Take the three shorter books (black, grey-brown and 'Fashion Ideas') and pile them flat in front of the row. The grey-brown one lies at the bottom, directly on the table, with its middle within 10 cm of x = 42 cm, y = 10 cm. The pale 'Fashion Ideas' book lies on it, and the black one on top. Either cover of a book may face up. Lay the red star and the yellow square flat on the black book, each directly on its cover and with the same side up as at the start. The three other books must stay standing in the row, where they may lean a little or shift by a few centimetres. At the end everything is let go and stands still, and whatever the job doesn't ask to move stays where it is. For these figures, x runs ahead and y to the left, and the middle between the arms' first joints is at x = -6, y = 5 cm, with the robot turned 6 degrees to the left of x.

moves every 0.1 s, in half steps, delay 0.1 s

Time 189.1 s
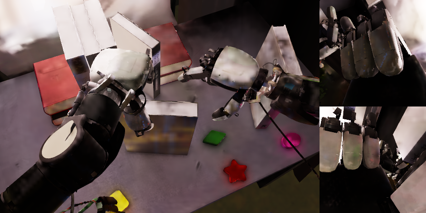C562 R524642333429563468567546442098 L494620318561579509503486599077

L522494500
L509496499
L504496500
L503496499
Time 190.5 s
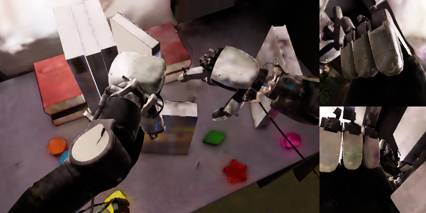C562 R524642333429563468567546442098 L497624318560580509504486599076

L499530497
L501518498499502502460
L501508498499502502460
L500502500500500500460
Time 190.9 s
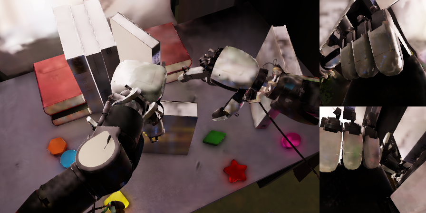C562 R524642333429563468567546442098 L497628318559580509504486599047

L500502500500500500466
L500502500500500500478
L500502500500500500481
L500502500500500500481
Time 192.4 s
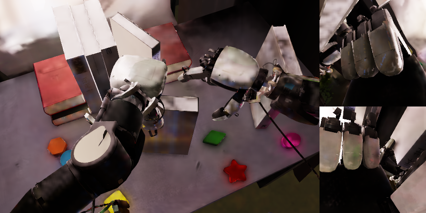C562 R524642333429563468567546442098 L497624318559581508505487599034

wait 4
L493494501493492497490
L484486502485484494490
L475482503477472488490
L468482504470466483490
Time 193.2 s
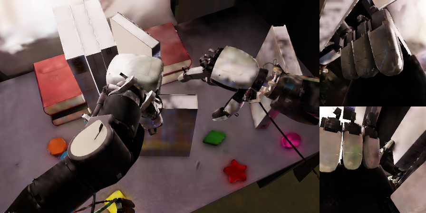C562 R524642333429563468567546442098 L496623317561579507497493600034

L468492504466464482490
L468500504465464479490
L471512503465464479490
L471518503465464479490
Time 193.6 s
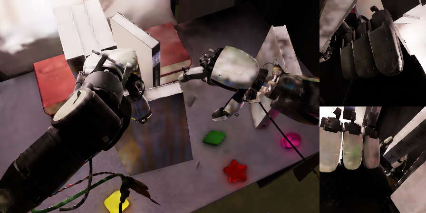C562 R524642333429563468567546442098 L488622318568573506474516595034

L469528502464464478490
L469532502464462477490
L469540502466462477490
L470548500467464475490
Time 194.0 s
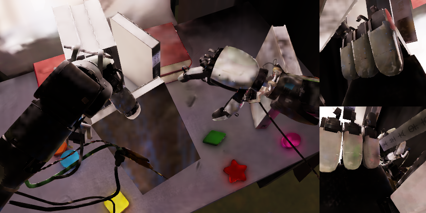C562 R524642333429563468567546442098 L481627318577563510454544577034

L470554500468464474490
L468556500468462472490
L467560501471462471490
L467562501474460470490
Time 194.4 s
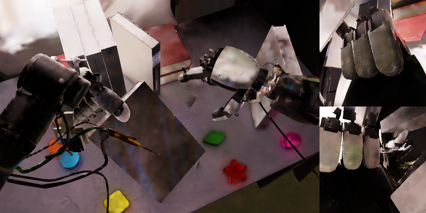C562 R524642333429563468567546442098 L475637319584551519448566554034

L468564500474460470490
L468566500475460470490
L466568499476458469490
L468568500476458469490
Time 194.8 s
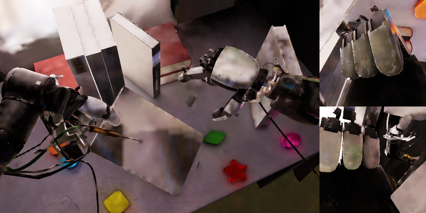C562 R524642333429563468567546442098 L469648319585540533450581531034

L468566498478458469490
L470566499479458472490
L479568498484466476490
L486572498487474479490
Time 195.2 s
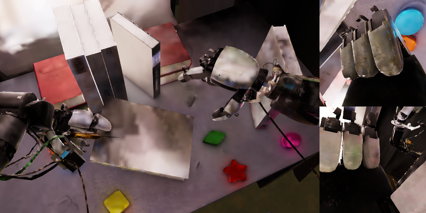C562 R524642333429563468567546442098 L462663319579530553462592505034

L496558498492486488490
L503542499496492494490
L508522501498496495490
L508512501
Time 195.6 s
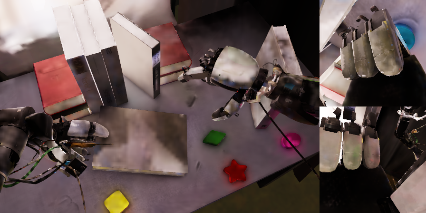C562 R524642333429563468567546442098 L461671318577528558466594500034

L505512498500500511519
L505514493503500525519
L505516487504504536524
L508514486504504538518
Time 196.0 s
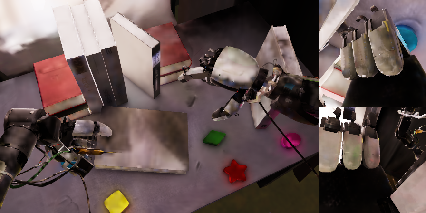C562 R524642333429563468567546442098 L462674319571537560453588501043

L496508490502504522513
L483504489499506508508
L473504493497500501506
L467504497497498501505
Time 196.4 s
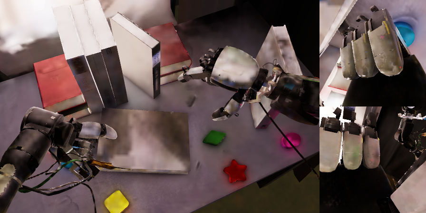C562 R524642333429563468567546442098 L462674318569543558445584503051

L460504497498496499505
L456504497500496500505
L469504496
L483504495
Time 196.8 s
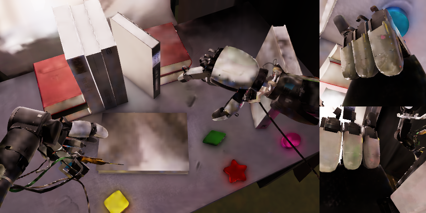C562 R524642333429563468567546442098 L455673319568542560445583504052

L494506493
L496506494
L498506495
L498506495
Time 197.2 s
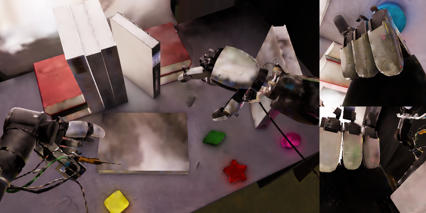C562 R524642333429563468567546442098 L454673318568542560445583504052

L499504497
hold
hold
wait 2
R497480503510494498474 L489478489
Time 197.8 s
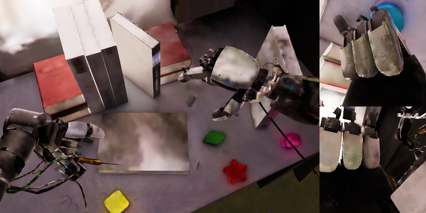C562 R524642333429563468567546442098 L454674318568543560445583503052

R494460504520490498474 L479456478503498499500
R499428513533486499483 L455446451
R506414516541484495494 L437446428504494502500
R525406523548488494500 L422458411501490503500
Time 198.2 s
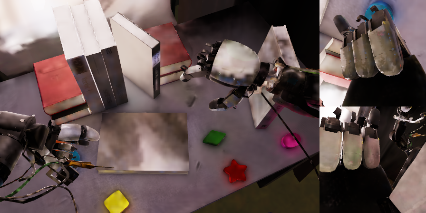C562 R523632334435571473575553460075 L450666311569541560446584504052

R541406528550490495500 L417468403500488504500
R572420530546494493500 L422472407500488504500
R597430534545496491500 L428474407500488504500
R617448536538500486500 L444478427503490503500
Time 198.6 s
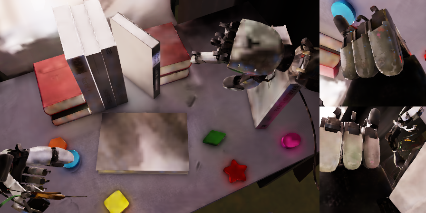C562 R530619337440579489580558482075 L439661296564543563444583501052

R626456535535500484500 L457484443501492503500
R630470532529500482500 L474490470
R630478530528500479500 L490494487
R620500528525500476500
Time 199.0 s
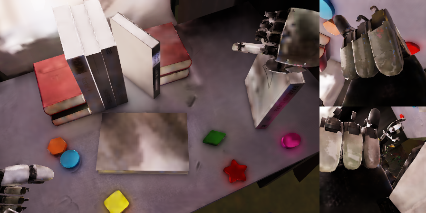C562 R555612342452587507588548499075 L431659287560544567442582499052

R610516528521500474500 L504498500
R580522527517500479500
R554524522511500485500
R525512513505500493500
